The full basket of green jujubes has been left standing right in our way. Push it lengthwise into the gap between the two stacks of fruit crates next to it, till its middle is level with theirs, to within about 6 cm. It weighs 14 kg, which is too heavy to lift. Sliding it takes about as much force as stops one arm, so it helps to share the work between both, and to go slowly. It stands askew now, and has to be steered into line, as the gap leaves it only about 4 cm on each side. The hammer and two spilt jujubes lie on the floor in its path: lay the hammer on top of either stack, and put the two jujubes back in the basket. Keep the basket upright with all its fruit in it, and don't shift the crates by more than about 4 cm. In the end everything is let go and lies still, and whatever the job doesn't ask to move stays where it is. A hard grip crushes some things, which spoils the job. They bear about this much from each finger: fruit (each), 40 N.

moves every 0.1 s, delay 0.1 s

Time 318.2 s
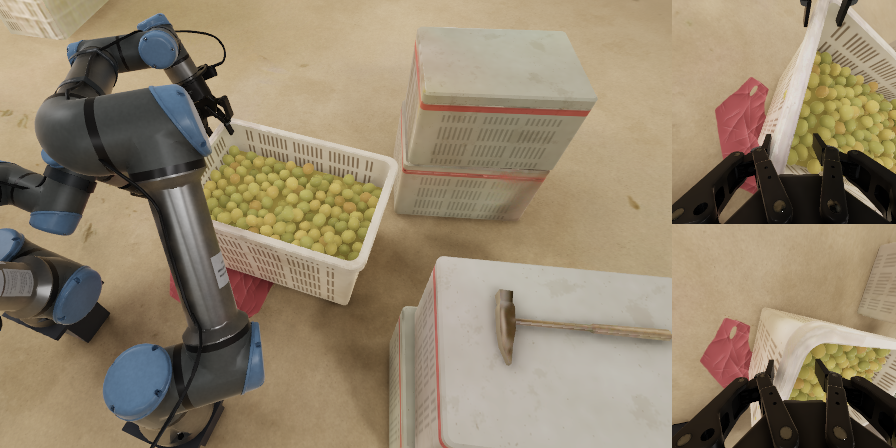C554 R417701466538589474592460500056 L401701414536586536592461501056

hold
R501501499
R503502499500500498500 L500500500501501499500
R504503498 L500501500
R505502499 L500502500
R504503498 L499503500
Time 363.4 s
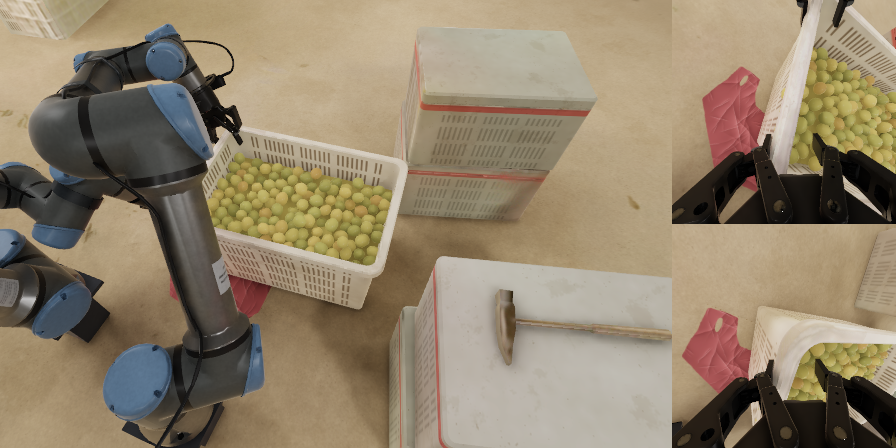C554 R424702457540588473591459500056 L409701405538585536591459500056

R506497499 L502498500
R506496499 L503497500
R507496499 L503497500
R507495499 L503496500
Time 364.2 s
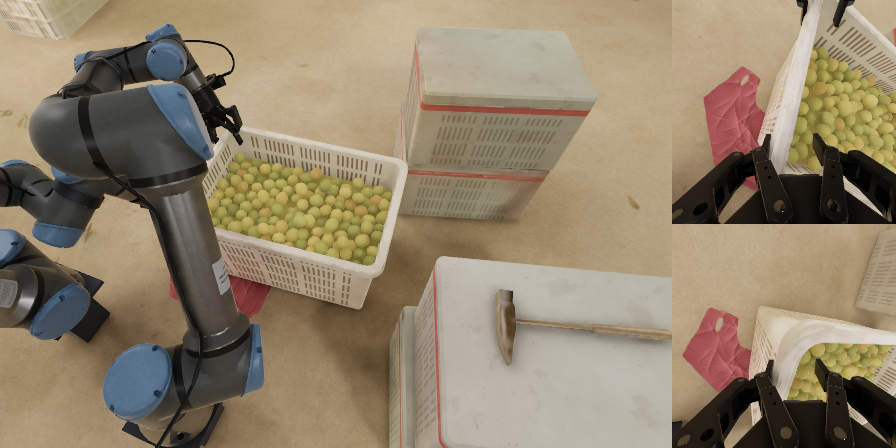C554 R425702457539588473591459500056 L409701405537586536592460501057

R509493499 L505495500
R509493499 L505495500
R509492499 L505494500
R508493499 L505495500
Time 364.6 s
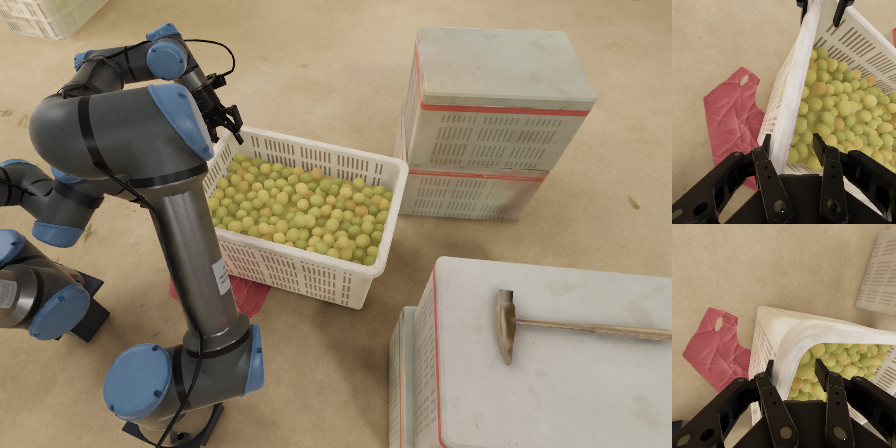C554 R425702457539588473591460500056 L410701405537586536592460501057

R508493499 L505495499
R508494498 L504496499
R508494498 L504496499
R508495498 L504496499
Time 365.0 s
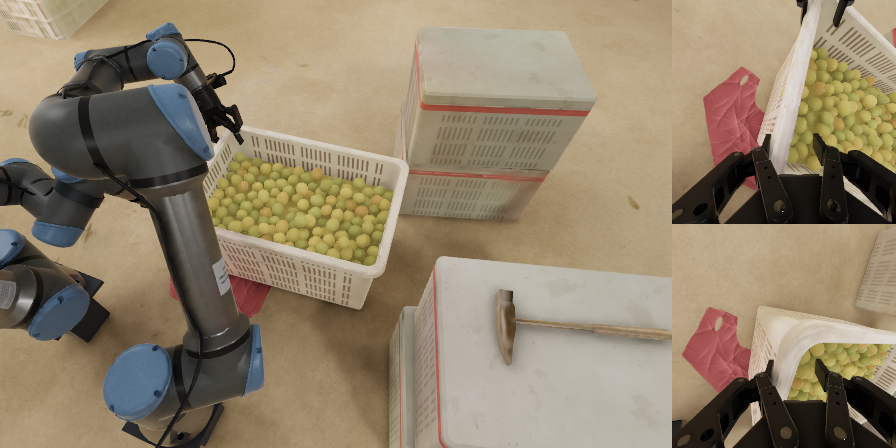C554 R425702457539588473591460500056 L410700404537586536592460501057

R508495498 L505497499
R508495498 L505497499
R508495498 L505497499
R508495498 L505497498
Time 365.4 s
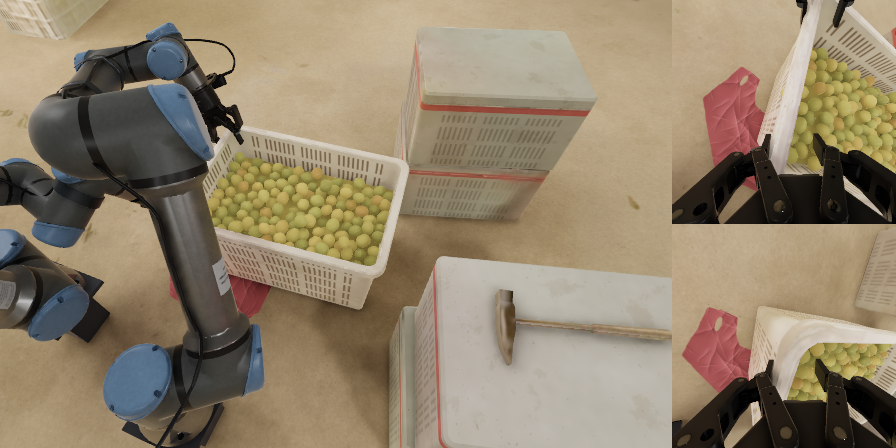C554 R425702456539588473591460500056 L410700404537586536592460501057

R508495497 L506497498
R500500500 L500500500500500500500
R500500500 L500500500
R498503501 L499498505
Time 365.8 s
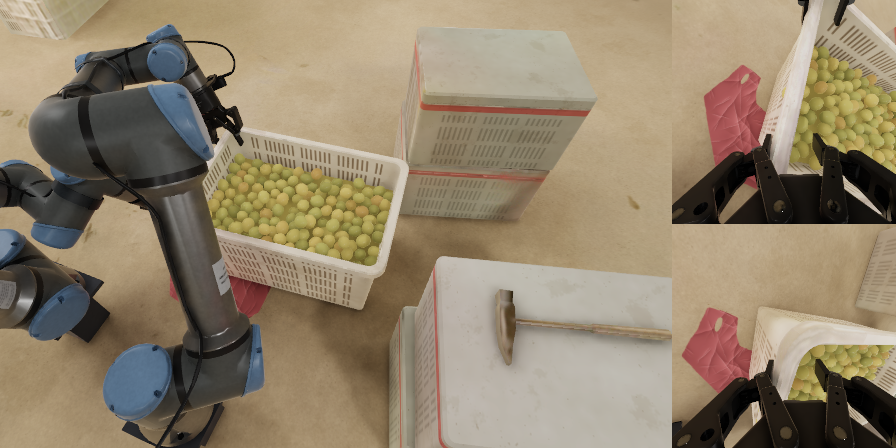C554 R425703457539588473591459500056 L409701404536586536592461501056

L500499505
L498499504
hold
hold
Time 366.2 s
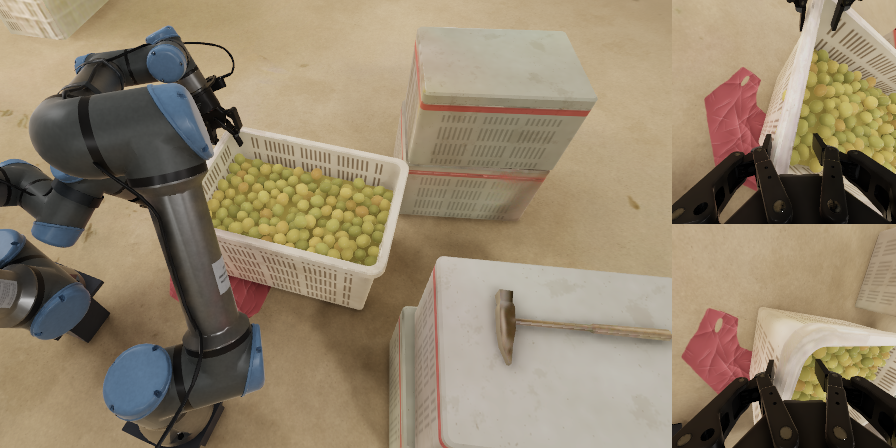C554 R424703457540588473591459500056 L409701405536586536592461501056

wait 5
R500498499 L501501498
R500497499 L501501497500501499500
R500496498 L502502496
R500497498 L502502497
R501497498 L502501498
R502499499 L502500499
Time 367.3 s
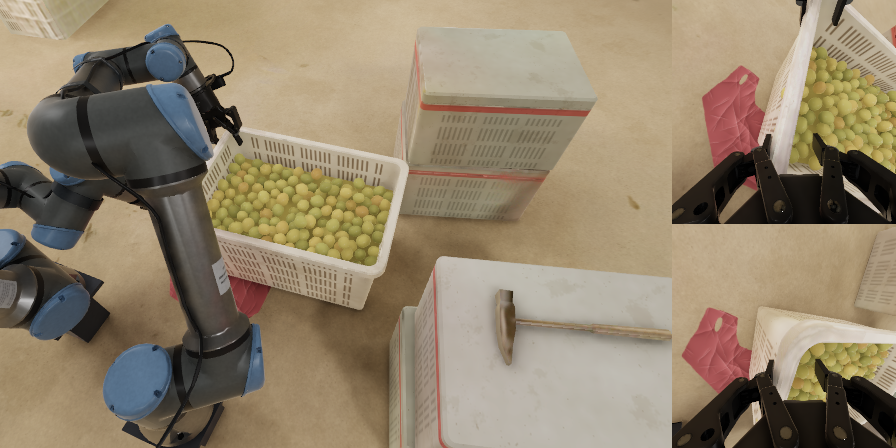C554 R425702456540588474591459500056 L409701404538585536592460500056

R503499499 L502499500
R504499499 L503498500
R505498499 L503497500
R506498498 L503497500
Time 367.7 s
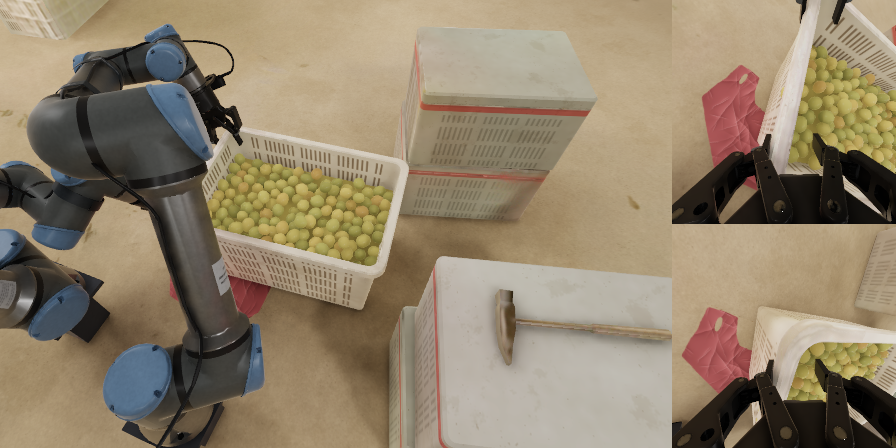C554 R425702456539588474591459500056 L410701404537586536592460500056

R506497498 L504496500
R507497498 L504496500
R507496498 L504495500
R507496498 L504495500
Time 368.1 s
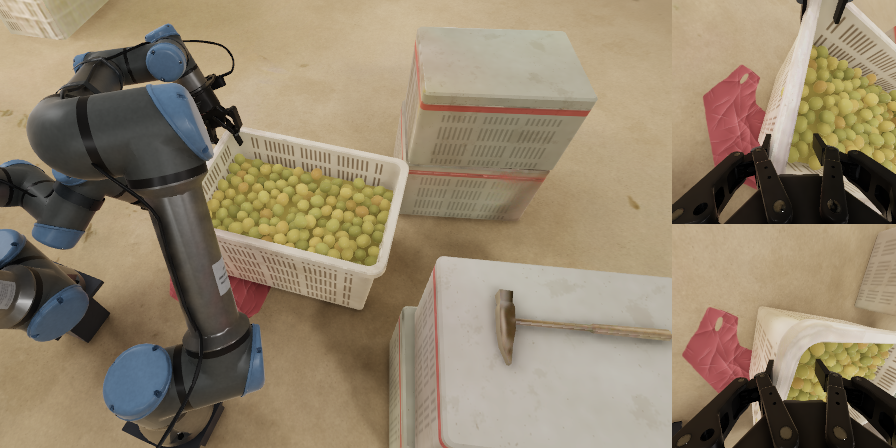C554 R425702456539588474591459500056 L410701403536586536592461501057

R508495498 L505494500
R508495499 L505494500
R508495499 L505494501
R508495499 L505494501
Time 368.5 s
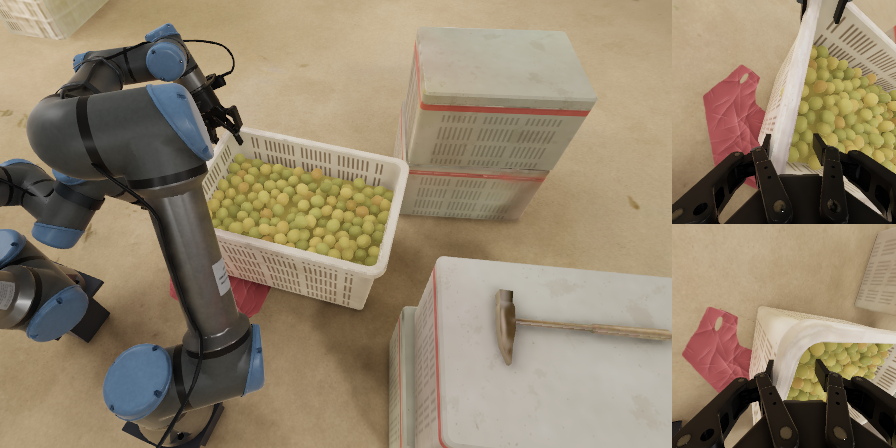C554 R425702456539588474591460500056 L410701403536586536592461501057

R508495499 L505494500
R508495499 L505493500
R508495498 L505494500
R508496498 L505495500
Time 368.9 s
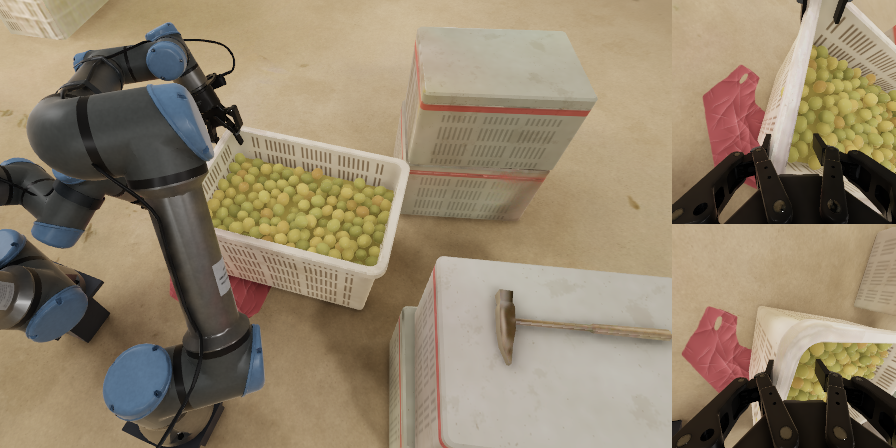C554 R425701456539588474591460500056 L410700403536586536592461501057

R507497498 L505496500
R507497498 L505496500
R508497498 L505496500
R508496497 L505495499
R508496497 L505495499
R508497497 L505496499
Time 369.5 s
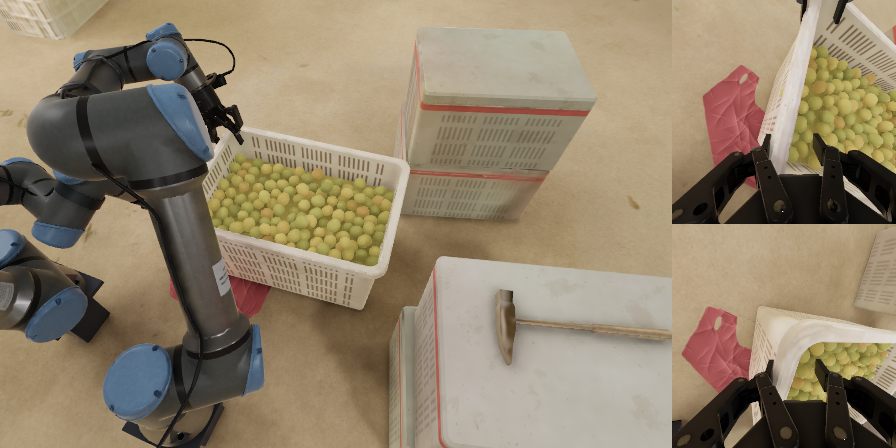C554 R425701456539588474591460500056 L411700403536586536592461501057

R507497498 L505496499
R508497497 L505496499
R508497497 L505496499
R508497497 L505496499
R507497498 L505496499
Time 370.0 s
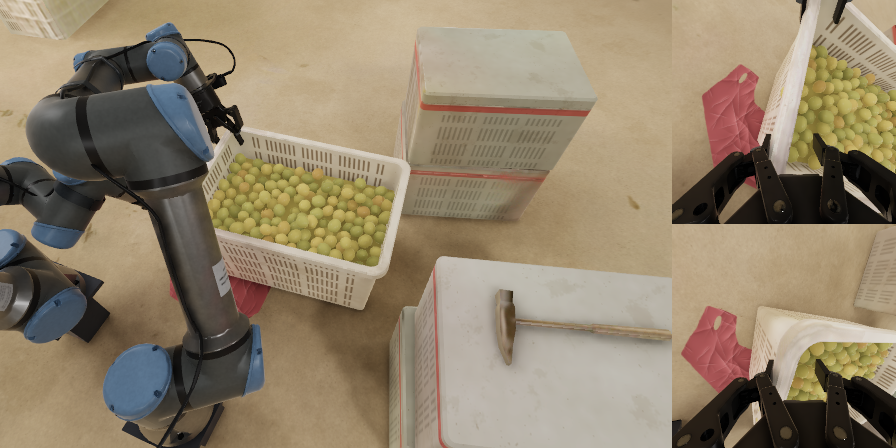C554 R426701455539588474592460500056 L411700403536586536592461501057

R508497498 L505496499
R508497498 L505496499
R508497498 L505496499
R508497497 L505496499
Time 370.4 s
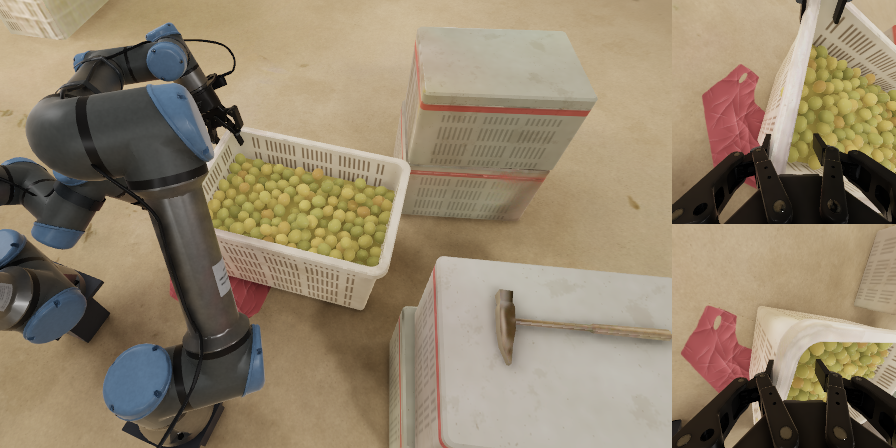C554 R426701455539588474591460500057 L411700402536586536592461501057

R508497497 L505496499
R508497497 L506496499
R508497497 L506496499
R508497498 L506496499
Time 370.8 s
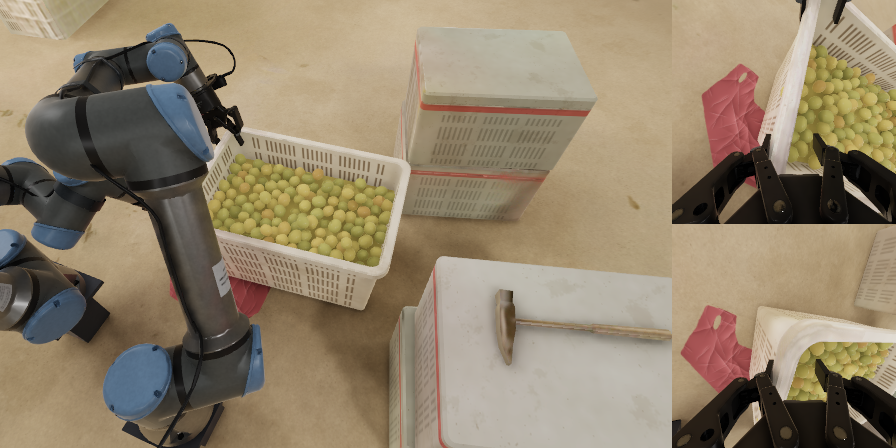C554 R426701455539588474592460500057 L411700402536586536592461501057

R508496497 L506496499
R508496497 L506495499
R508496497 L506496499
R500500500 L500500500500500500500
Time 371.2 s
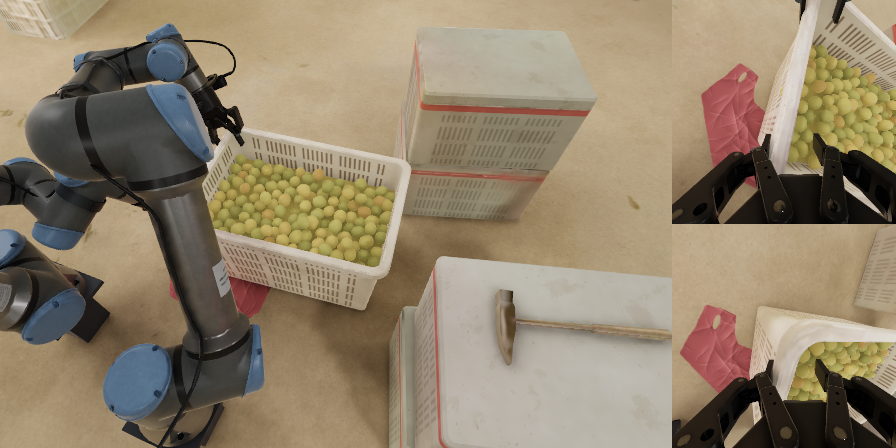C554 R426701455539588474591460500056 L411700402536586536592461501057

R500500500 L500500500
R502493502 L498498500
R502494503 L498499504
R497500509 L497500505
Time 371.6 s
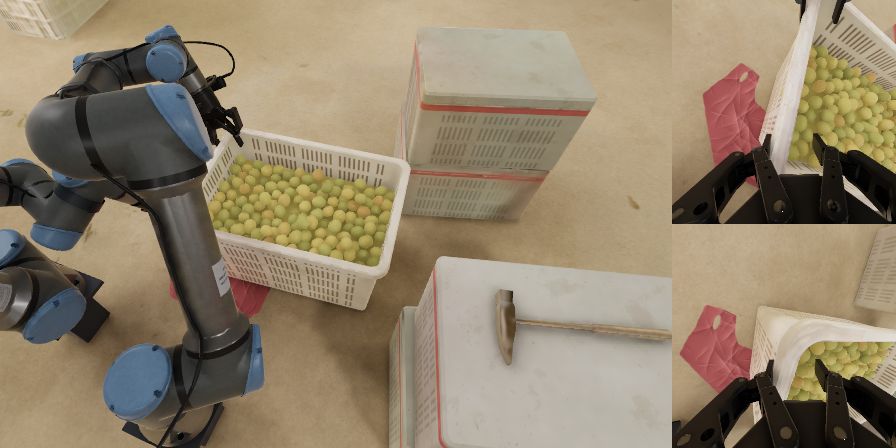C554 R425702455540588473591459500056 L411700402536586536592461501056

R494499513 L498500503
R496503507
R498502503
R500502500
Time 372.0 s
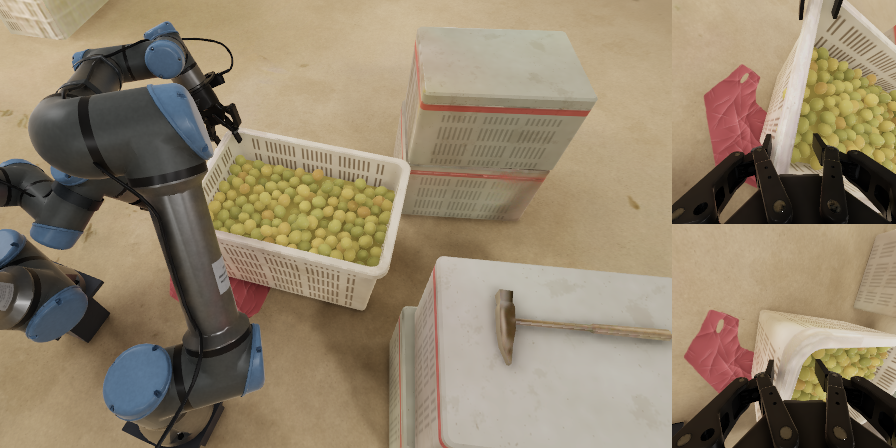C554 R424702458540588474591459500056 L410701403536586536592461501056

R500502500
R500502500
R500502500
hold
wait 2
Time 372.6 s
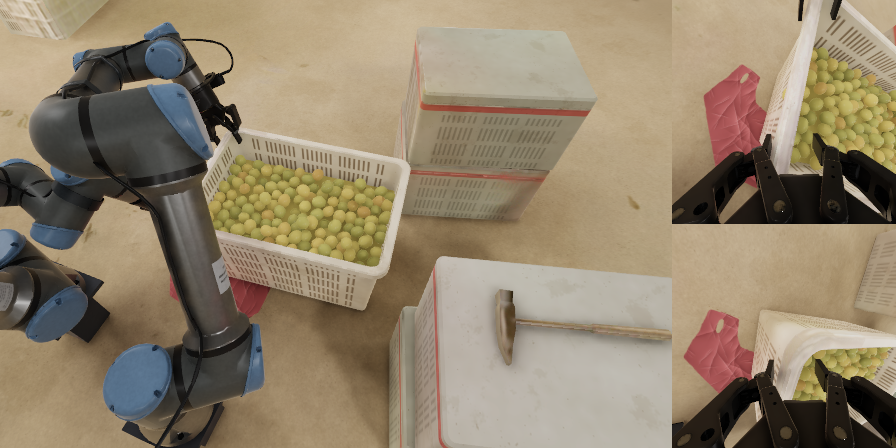C554 R424702458540588474591459500056 L410700403536586536592461501056

hold
R501500499 L500501500500500499500
R501500497500500501500 L501501500500501498500
R502500495 L501502499
R502499495 L501502499
R503499495 L501503499
R503499496 L501503499
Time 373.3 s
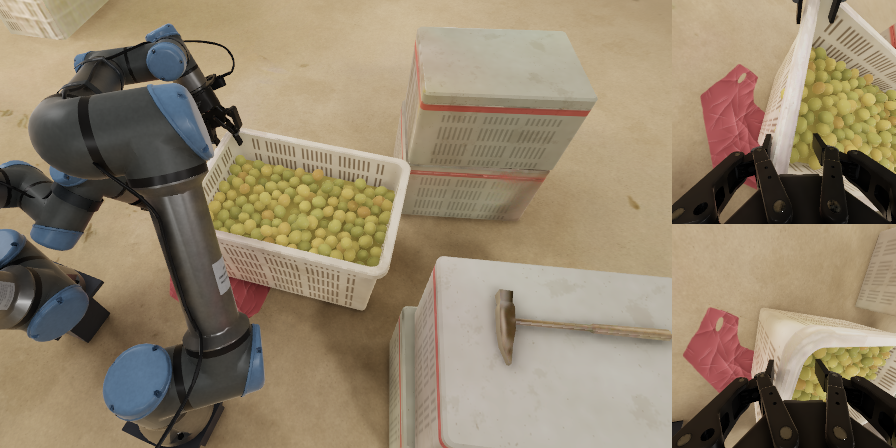C554 R424703456539588473591460500056 L410701403538585536591459500056

R503499495 L501503499
R502498496 L501502499
R503498497 L501501499
R503497499 L501500499
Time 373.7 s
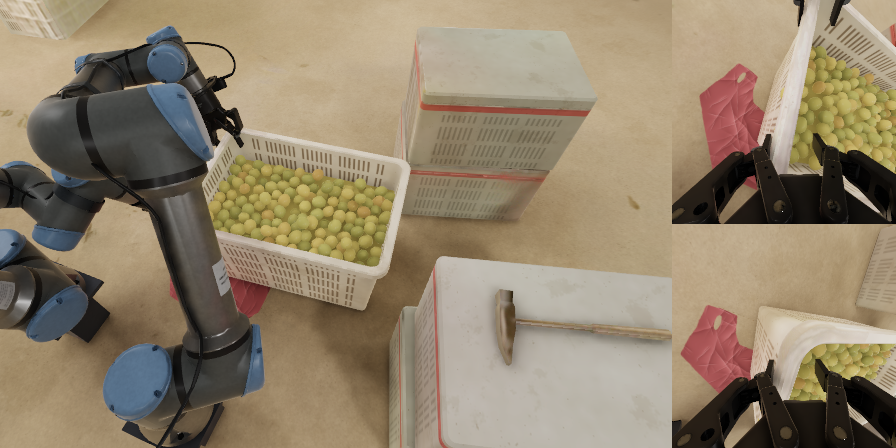C554 R425703455539588473592460500056 L411701403538585536591460500056

R504498499 L502499499
R503497499 L503499500
R504497499 L503499500
R505497499 L503498500
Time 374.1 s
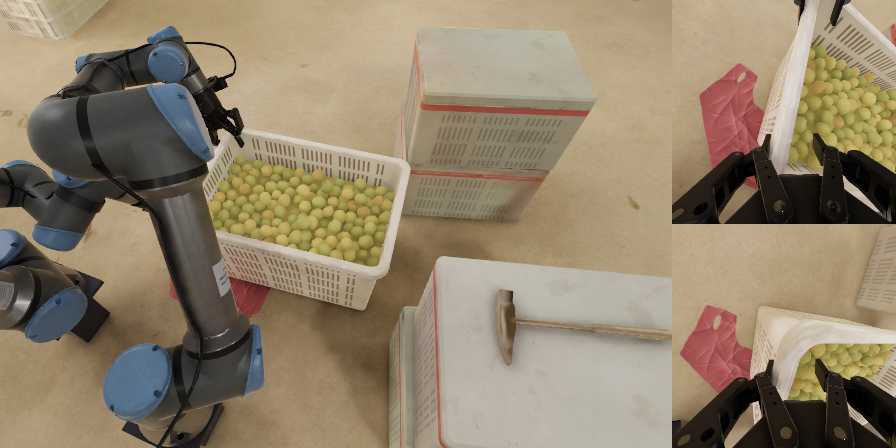C554 R426703455539588473592460500056 L411701402537586536592460500057

R506496499 L503497499
R506496499 L503497499
R506495499 L504496499
R506495499 L504496499
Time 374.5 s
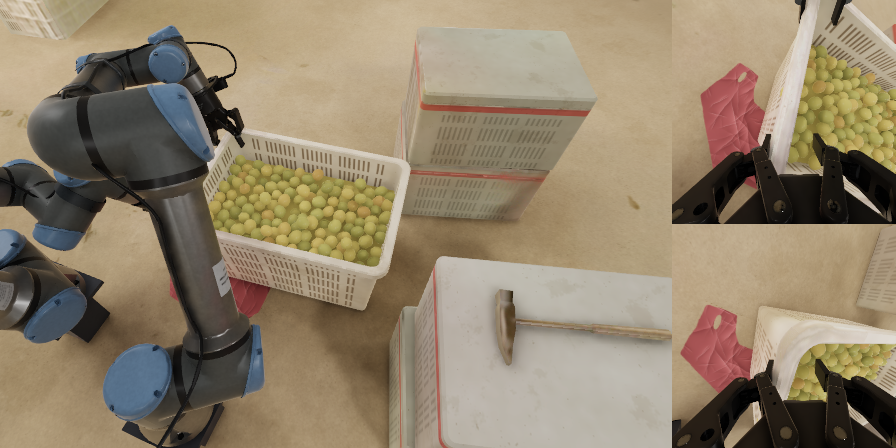C554 R426703455538588473592460500056 L411701402537586536592461500057

R507494499 L505495499
R507494499 L505495500
R507494499 L505495500
R507494499 L505495500
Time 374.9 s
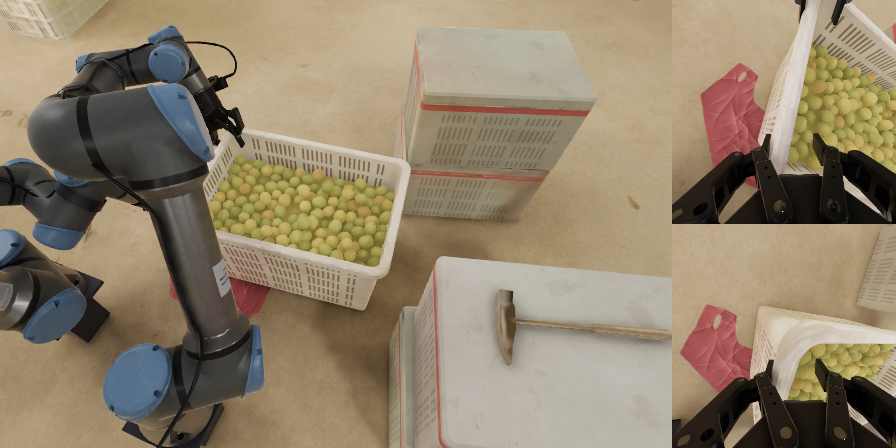C554 R426702455538588473592460500056 L412701402536586536592461501057

R507493499 L505494500
R508493499 L505494500
R507494499 L505495500
R507495498 L504496499
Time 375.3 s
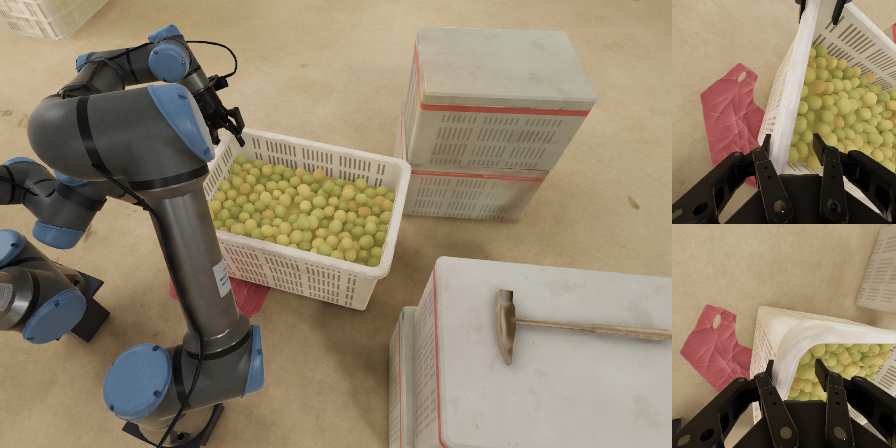C554 R426702454538588473592460500056 L412700402536586535592461501057

R507495498 L504496499
R507495498 L505496499
R507495498 L505497499
R507496498 L505497499
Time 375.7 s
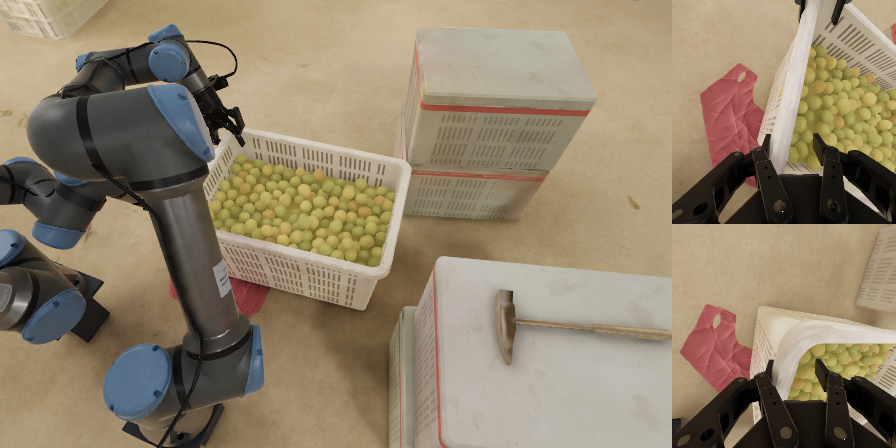C554 R426702454538589473592460500056 L412700402536586536592461501057

R507496498 L505497499
R507495498 L505497499
R507495498 L505496499
R507495498 L505496498
R507495497 L505497498
R507496497 L505497498
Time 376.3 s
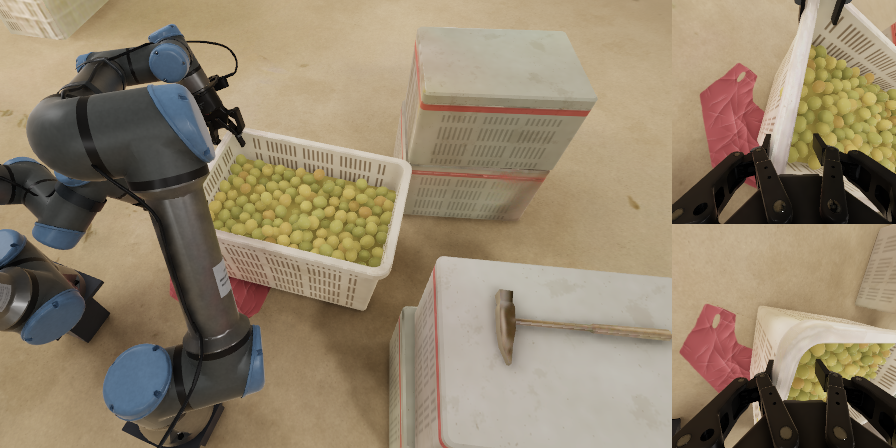C554 R427701454538588473592460500056 L412700402536586536592461501057

R507496498 L505497499
R507496498 L504497499
R507496498 L505497499
R507496498 L505497499
R507495498 L505497498
R507495498 L505496498
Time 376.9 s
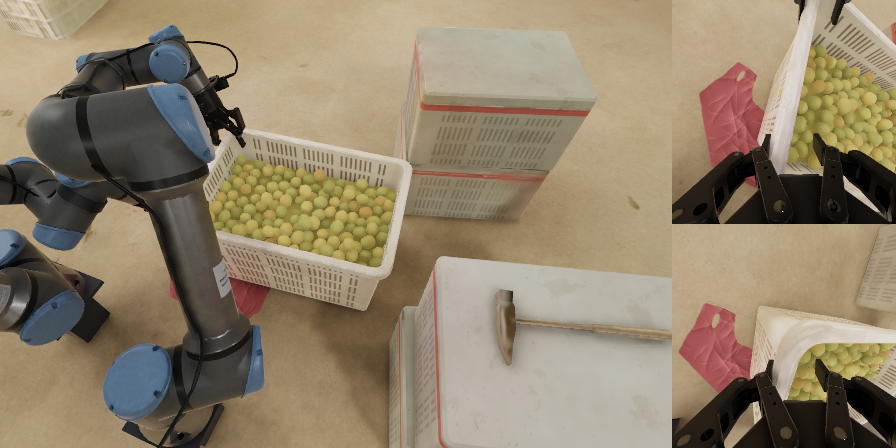C554 R427702454538589473592460500056 L413700401536586536592461501057

R507495498 L505497498
R500500500500500500500 L500500500500500500500
R500500500 L500500500
R499495505 L502499500
